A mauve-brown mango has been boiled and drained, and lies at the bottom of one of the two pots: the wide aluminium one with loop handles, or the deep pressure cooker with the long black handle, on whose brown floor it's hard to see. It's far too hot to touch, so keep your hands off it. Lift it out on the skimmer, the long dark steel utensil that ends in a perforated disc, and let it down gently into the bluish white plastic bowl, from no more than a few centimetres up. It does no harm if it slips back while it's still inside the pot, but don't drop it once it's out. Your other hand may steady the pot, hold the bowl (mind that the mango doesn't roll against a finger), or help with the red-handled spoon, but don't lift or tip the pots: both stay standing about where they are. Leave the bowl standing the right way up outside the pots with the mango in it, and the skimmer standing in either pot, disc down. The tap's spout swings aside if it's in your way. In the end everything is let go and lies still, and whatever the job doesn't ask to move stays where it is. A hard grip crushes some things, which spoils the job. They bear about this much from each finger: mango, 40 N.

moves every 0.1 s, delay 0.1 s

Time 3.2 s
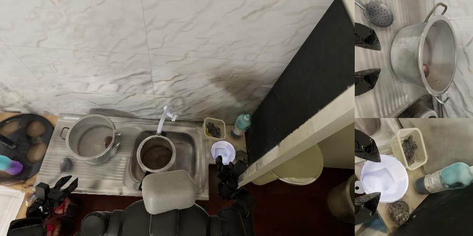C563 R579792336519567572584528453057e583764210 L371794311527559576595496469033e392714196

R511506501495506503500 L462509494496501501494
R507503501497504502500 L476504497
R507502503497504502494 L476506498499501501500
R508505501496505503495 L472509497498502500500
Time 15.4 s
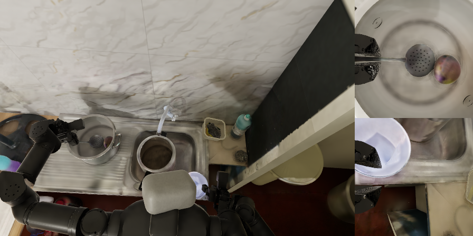C563 R555804302491589545599513493034e611738210 L366798362510599508529505404009e369709274

R511483502503501499500 L508515498503501486493
R514485503504501499500 L506512498502500487493
R517487504505501499500e488495480 L507511498501499489493
R519488504505502498505e486497479 L508510499501500492493
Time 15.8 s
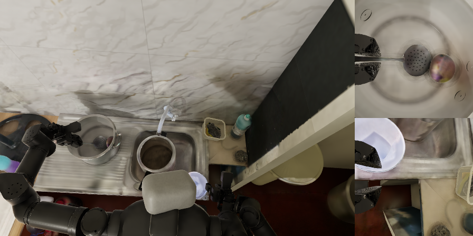C563 R559798303493587549599512493034e610735205 L370802361529595512529503404009e369710275

R520488506505503498505 L508509499500500493493
R519488506505502498500 L509508499500500494493
R520488505505502498500 L508507500500500495493
R520488504505502498500 L508506500500501496493
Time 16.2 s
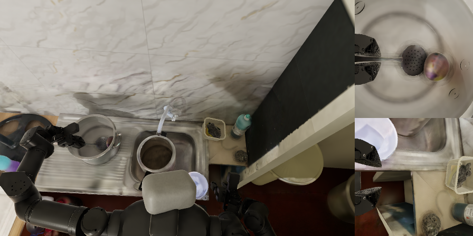C563 R567793305496583555599511491039e605733198 L372805361536592513530501404009e369711276

R520489504505502498500 L508506500500501497493
R520489504504502498500 L510506500500500497493
R519489504504502498500 L510506500500500497493
R518490505505502498500e484503488 L511506499499501497493
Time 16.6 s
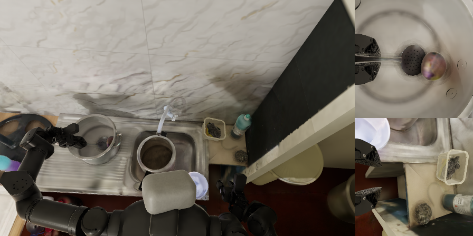C563 R574789307499580560599509489039e600731192 L374806362540591514530501405009e370712277

R517491504504502498500e484505489 L511507499499501497493
R511493503503501499500 L508506498
R509493503503501499500 L507505498
R509494503 L507505498499501499493
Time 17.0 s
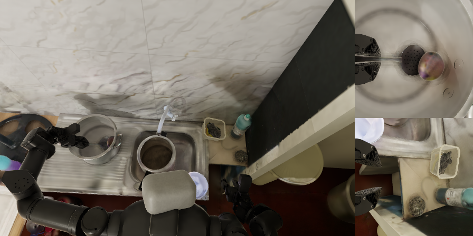C563 R579786308502577564599508488039e596732189 L377806362542590513530500405009e370713278

R509495502502501499500 L507505498
R507497501e494501496 L506505498499501498493
R506497500501501499500 L507505497
R506496502502500499500 L507505497
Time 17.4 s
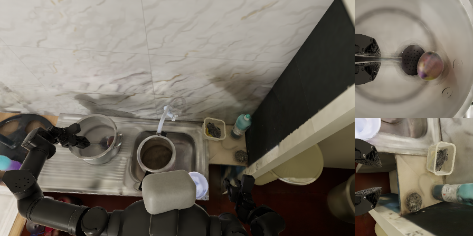C563 R582785308503576565599507487039e594732188 L378807362544589513530500404009e370713278

R507495503 L508505497499501499493
R507496502502501499500 L508505497
R504498501 L506505497
L505504497
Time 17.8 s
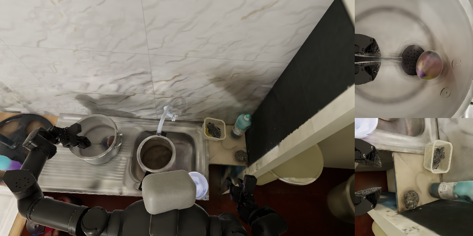C563 R584784309504574567599507486039e592732187 L379807362544589513529500404009e370713278

L503504497
L503504497
L503504497
L503504497
L502504498
L501503498
L501503498
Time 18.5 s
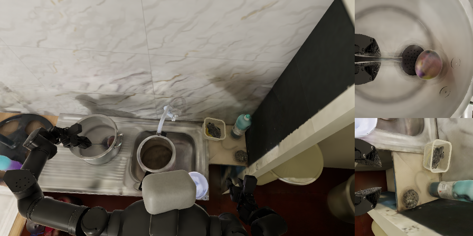C563 R584783309504574567599507486039e592732187 L380807362544589513529499404009e370713278

L501503497
L501503497
L500501498500500499493
L500499499501500498493
L498495499501499497493
L497491500501499497493
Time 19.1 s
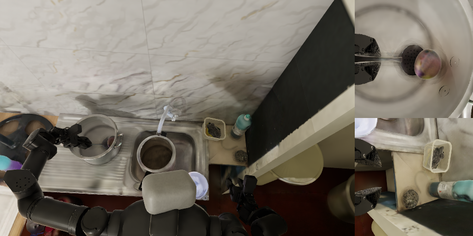C563 R584783309504574567599507486039e592732187 L381807361547588513529499404009e370713278

L497487501501500495493
L497484503502500493493
L496482504502499491493
L497481504501499490493
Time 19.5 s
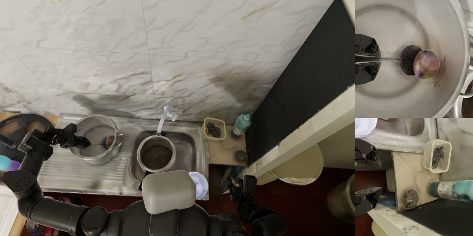C563 R584783309504574567599507486039e592732187 L380802361555583513528496404009e370714278

L499482505501499493493
L501484505502499497493
L505491504
L506496504
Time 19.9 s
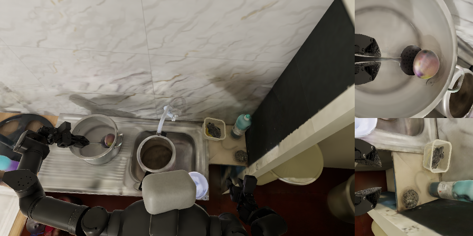C563 R584783309504574567599507486039e592732187 L381798361560579514529495404009e371714279

L506500503
L505501502
L505502502
L505502502
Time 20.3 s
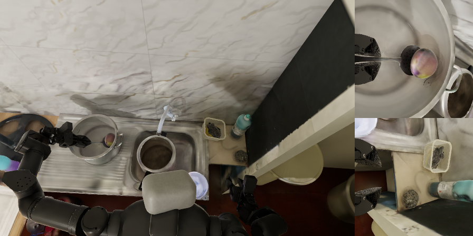C563 R584783309504574567599507486039e592732187 L383799361560579514529495404009e370714278

L503500502
L501498502
L499498502
L499498502
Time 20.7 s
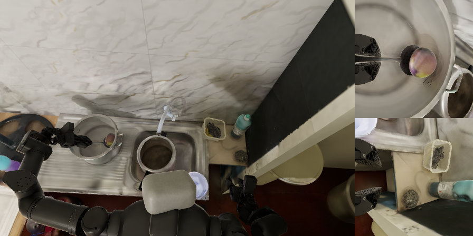C563 R584783309504574567599507486039e592732187 L384800361560579514529495404009e370714278

L499498502
L500498502
L500498502
L500498501
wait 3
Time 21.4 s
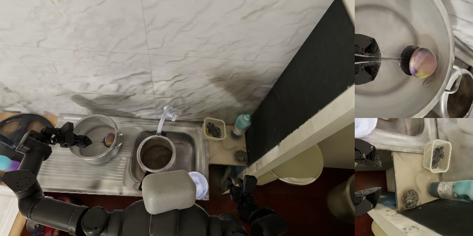C563 R584783309504574567599507486039e592732187 L384799362560579515529496404009e370714278

hold
L497493500500500498493
L493487500500500496493
L491477501500500495493
L492471501500500496493
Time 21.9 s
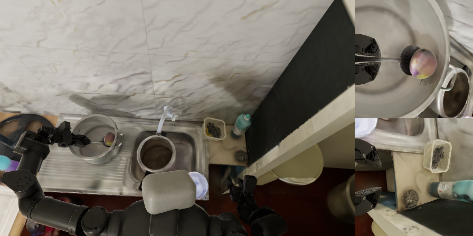C563 R584783309504574567599507486039e592732187 L382794361564576514528493404009e370713278

L494461502
L495455501
L507455497
L517458494501501500493
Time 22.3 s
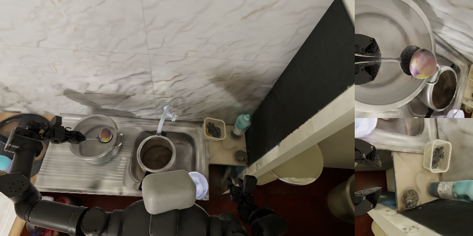C563 R584783309504574567599507486039e592732187 L381778361565574514529493405009e369709274

L527474488
L532489486501503500493
L530499484
L529499485
